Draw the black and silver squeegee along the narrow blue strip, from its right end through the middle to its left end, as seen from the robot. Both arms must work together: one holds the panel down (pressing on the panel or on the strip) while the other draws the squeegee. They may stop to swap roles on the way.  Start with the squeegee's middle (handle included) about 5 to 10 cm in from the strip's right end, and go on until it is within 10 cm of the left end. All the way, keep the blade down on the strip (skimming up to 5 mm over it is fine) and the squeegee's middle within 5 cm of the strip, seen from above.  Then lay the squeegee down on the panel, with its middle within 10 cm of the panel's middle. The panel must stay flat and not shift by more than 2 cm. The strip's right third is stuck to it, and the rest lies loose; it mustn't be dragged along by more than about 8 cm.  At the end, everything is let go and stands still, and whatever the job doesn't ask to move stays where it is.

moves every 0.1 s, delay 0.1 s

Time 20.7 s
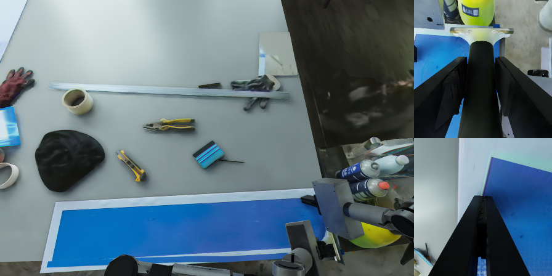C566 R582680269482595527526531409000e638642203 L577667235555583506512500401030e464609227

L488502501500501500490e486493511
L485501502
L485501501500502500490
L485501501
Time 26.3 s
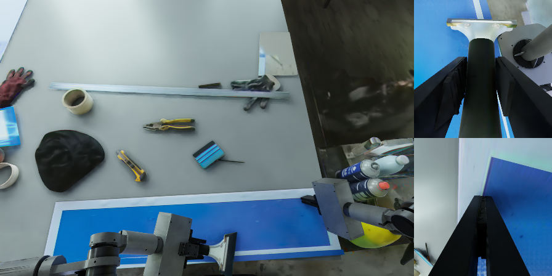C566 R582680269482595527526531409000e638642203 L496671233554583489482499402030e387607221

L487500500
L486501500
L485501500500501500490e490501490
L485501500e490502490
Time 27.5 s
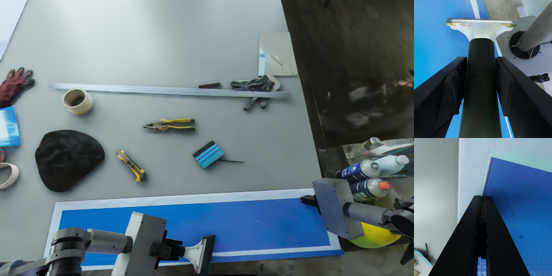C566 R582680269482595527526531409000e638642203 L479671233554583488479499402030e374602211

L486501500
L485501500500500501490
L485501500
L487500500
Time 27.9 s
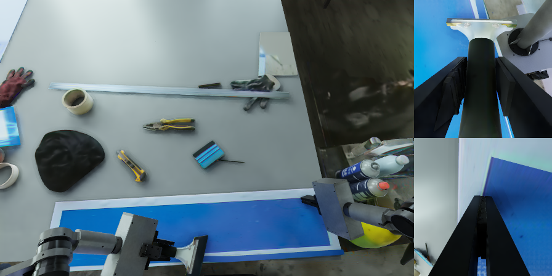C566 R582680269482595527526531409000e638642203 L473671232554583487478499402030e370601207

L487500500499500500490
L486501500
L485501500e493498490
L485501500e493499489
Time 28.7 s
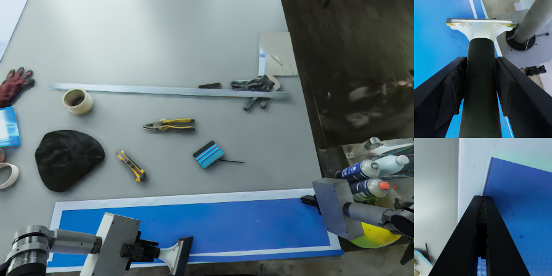C566 R582680269482595527526531409000e638642203 L462671232554583486477499403030e364596201

L487500500
L486501500
L485501500
L485500499
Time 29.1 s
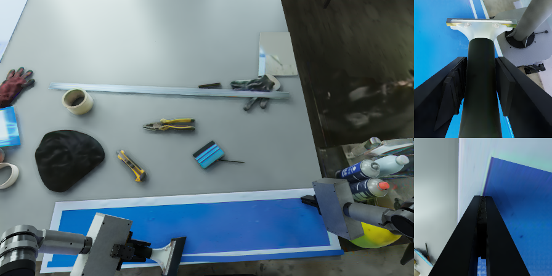C566 R582680269482595527526531409000e638642203 L456671232554583486477499403030e362593198

L485500499
L485501500e495497491
L485501500e496498492
L487501500
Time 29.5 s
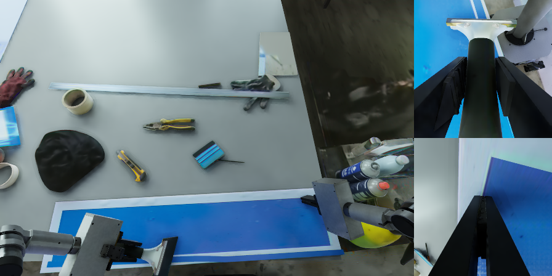C566 R582680269482595527526531409000e638642203 L450671232554583487477499403030e359590194

L487501500
L486500500
L485500499
L485501499
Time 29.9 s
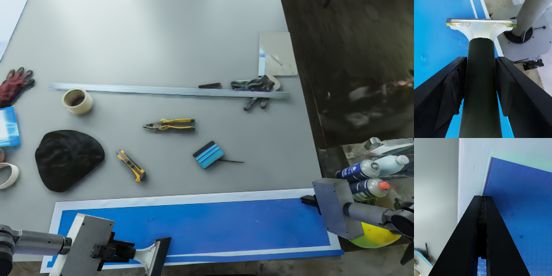C566 R582680269482595527526531409000e638642203 L444671231554583486477499403030e357588191

L485501500
L486501500
L486501500
L487501499
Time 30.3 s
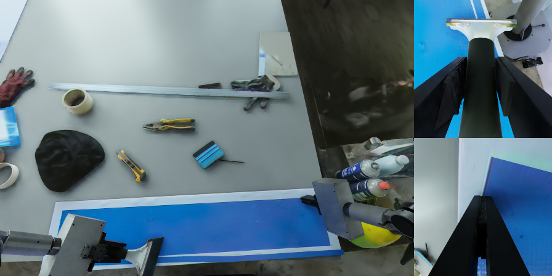C566 R582680269482595527526531409000e638642203 L439671231555583487477499403030e356585189

L486500500
L485500500
L485501500
L486501499
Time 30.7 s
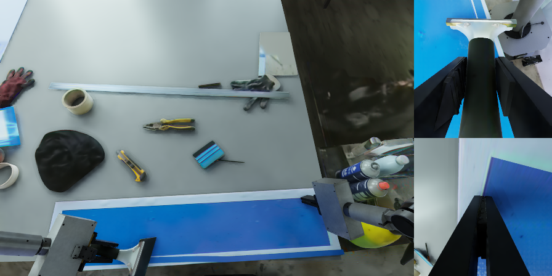C566 R582680269482595527526531409000e638642203 L433671231555583487477499403030e355582187

L486501499
L485501500
L485500500
L487500500
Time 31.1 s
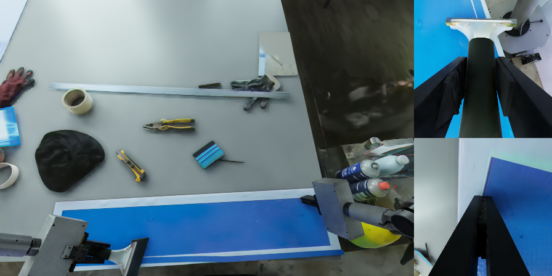C566 R582680269482595527526531409000e638642203 L427671231555583487477499403030e354580185

L487501500
L486501499
L485501500
L485501500e499501495
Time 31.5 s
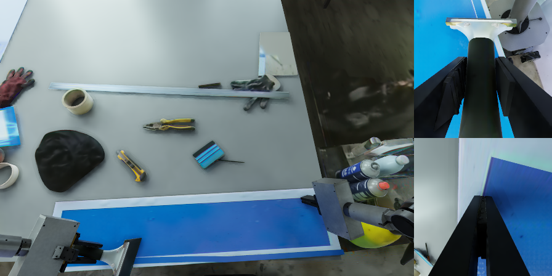C566 R582680269482595527526531409000e638642203 L422671231555583487477499403030e353578183

L485500500
L486500500
L486501500
L487501500
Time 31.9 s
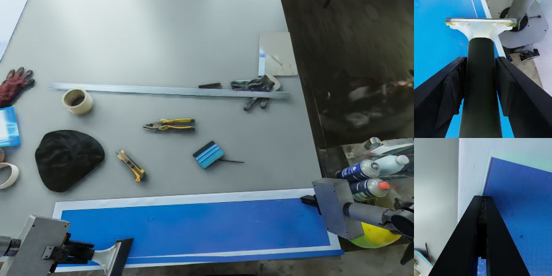C566 R582680269482595527526531409000e638642203 L415671231555583487477499403030e352578181

L487501499
L486500500
L485500500
L485501500
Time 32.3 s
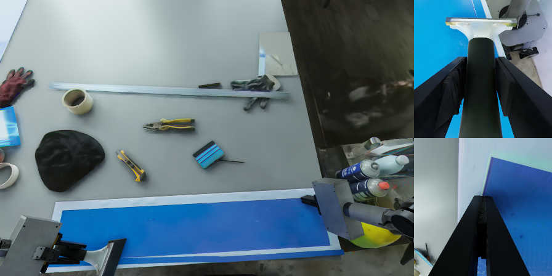C566 R582680269482595527526531409000e638642203 L410671230555583487477499403030e352577180

L486501500
L486501500
L486500500
L487500500
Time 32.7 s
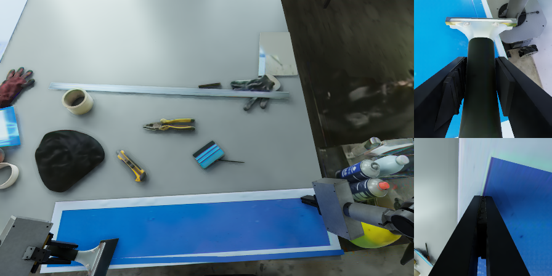C566 R582680269482595527526531409000e638642203 L404671230555583487477499403030e352576179

L487501500
L486501500
L485501500
L485500500
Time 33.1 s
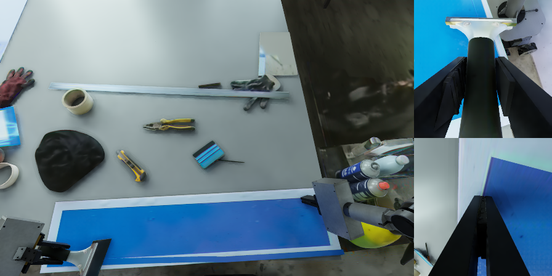C566 R582680269482595527526531409000e638642203 L398671230555583487477499403030e351576178

L486500500
L486501500
L486501500
L487500500
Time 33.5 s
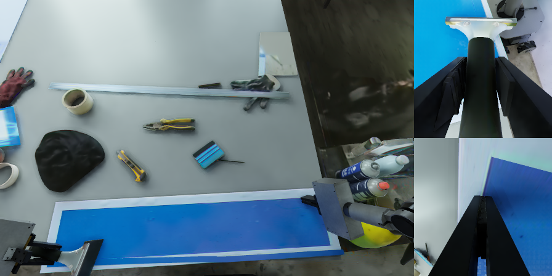C566 R582680269482595527526531409000e638642203 L392671230555583487477499403030e351576178

L493489500
L498479501
L499467501e498478495
L499458500e498472494
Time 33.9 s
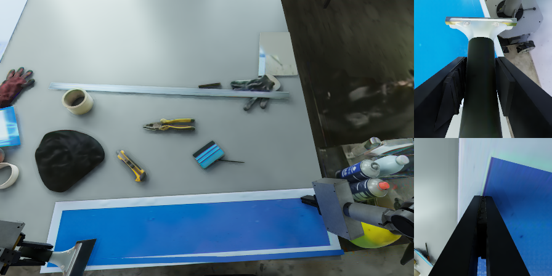C566 R582680269482595527526531409000e638642203 L389665230555583487478499403030e351572177

L499474500
L499494500
hold
hold
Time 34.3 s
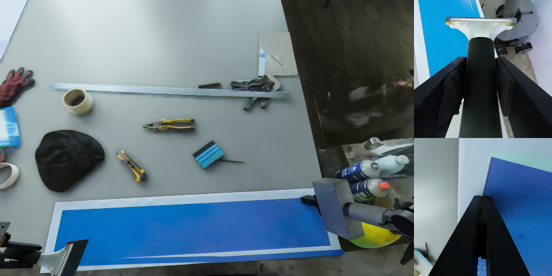C566 R582680269482595527526531409000e638642203 L389656230555583487477499403030e350566176

hold
hold
L502502501e500501501
L510505503500500499490e500506503
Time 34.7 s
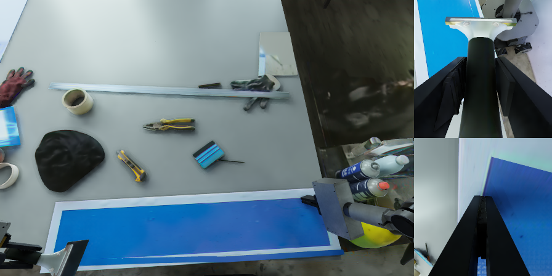C566 R582680269482595527526531409000e638642203 L389657230554583487478499403030e351566176

L520510507500499497490e501512506
L530514510500498495490e502517509
L539516513500497494490e503521512
L548518515500498493490e505524516
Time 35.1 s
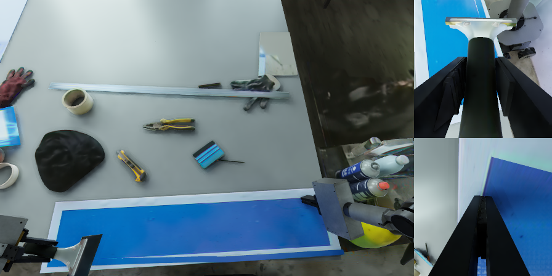C566 R582680269482595527526531409000e638642203 L399661234559580488480500402030e351571179

L556518517500498492490e508526522
L562516518499498492490e511526526
L566513517498500493490e514525530
L568510517499501494490e517522533
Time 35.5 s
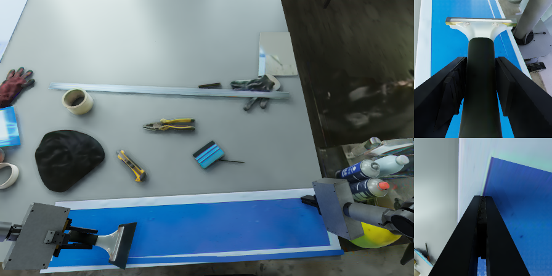C566 R582680269482595527526531409000e638642203 L422669241567573490484501401030e355582188

L568507517499501494490e519518535
L565505514499501495490e521513536
L561502513499501497490e522508535
L555500510e522505533
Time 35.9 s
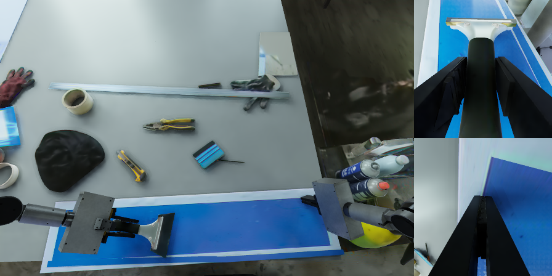C566 R582680269482595527526531409000e638642203 L450673247572568488484500401030e363589202

L549498510500501499490e522501530
L540498508e520498527
L531498506e517497522
L522498504500501500490e513497516
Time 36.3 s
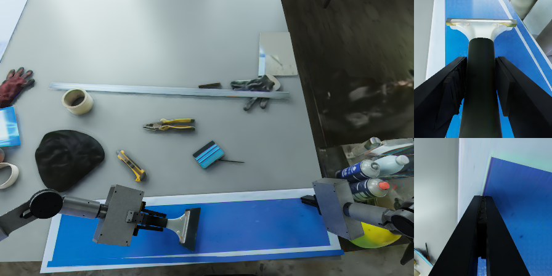C566 R582680269482595527526531409000e638642203 L469673251573567487484499401030e371589214

L512498503e508498509
L505499502e503499504
hold
hold
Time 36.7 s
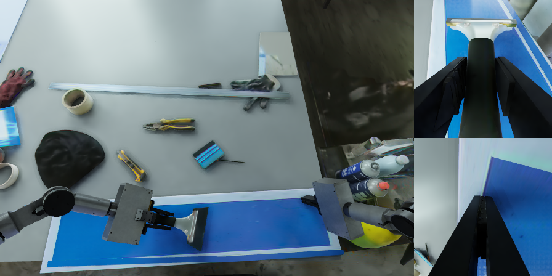C566 R582680269482595527526531409000e638642203 L473673252573567486482499402030e374589218

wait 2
L500504500
L500509500
L500511499501501500490
L500511499
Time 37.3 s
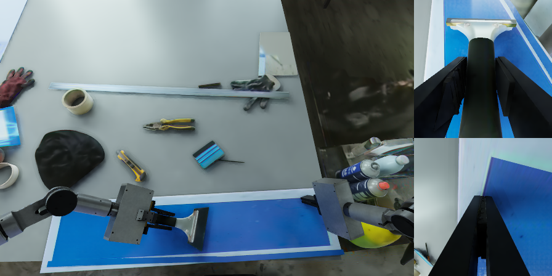C566 R582680269482595527526531409000e638642203 L473675252573567486482499402030e375590218

L500508500
L500505500
L500502500500500500525
L500501500500500500525
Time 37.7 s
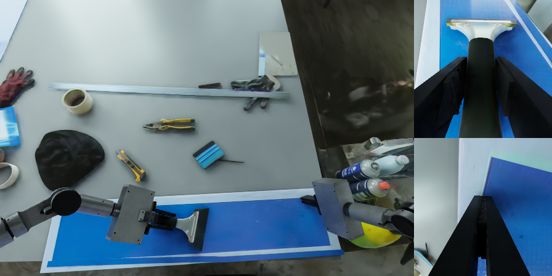C566 R582680269482595527526531409000e638642203 L474677251573567486482500402034e375591218

L500500500500500500516
hold
hold
hold
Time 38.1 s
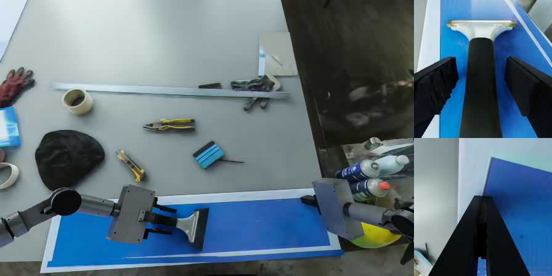C566 R582680269482595527526531409000e638642203 L474677252573567486482500402054e375591218

R500491500 L495485501
R500481500 L490470502
R500477501500500500540 L488464504501500500511
R500475502501500500540 L488465503501500500511
R499475501501500500540 L488464503500500500510
